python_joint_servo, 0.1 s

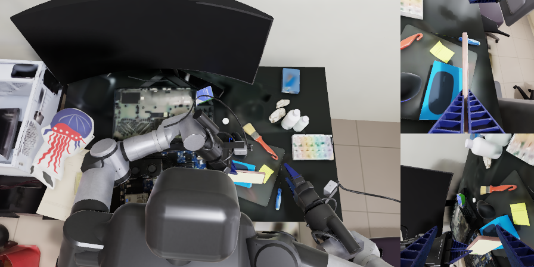R joints 71 -90 -8 -126 -59 -39 -13, 256 -333 207, 86 34 -39, -29 -30 -91, 98. L joints -60 21 -55 -87 84 66 112, 261 -164 143, -28 -65 -71, -94 4 33, 7. Camera 37 -34 1210, 32 1 -95, 6 -100 1
right.servo_j([1.241, -1.563, -0.131, -2.206, -1.032, -0.677, -0.227])
right.gripper.move(0.098)
left.servo_j([-1.055, 0.362, -0.956, -1.511, 1.462, 1.155, 1.949])
left.gripper.move(0.007)

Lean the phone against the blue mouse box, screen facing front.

right.servo_j([1.335, -1.582, -0.217, -2.176, -1.000, -0.719, -0.166])
left.servo_j([-1.083, 0.338, -0.985, -1.436, 1.519, 1.236, 2.108])
left.gripper.move(0.000)
